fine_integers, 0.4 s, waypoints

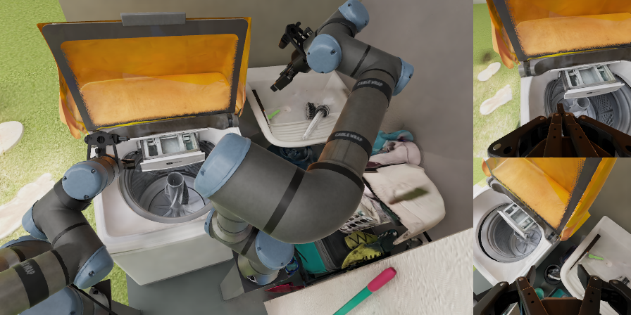R 469 -430 1231, 32 24 -92, 68 -73 4, 74. L 381 111 1046, 61 -10 -78, -16 -99 0, 1. Camera -126 -5 1818, 48 -28 -83, -30 -94 15
46865,-42983,123073,-27624,-11070,-5927,7386,38145,11146,104617,29070,-2368,10152,53

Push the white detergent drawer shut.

54821,-53579,111583,-24319,-16744,-4970,5901,38894,-1078,92162,28110,-3307,11477,46
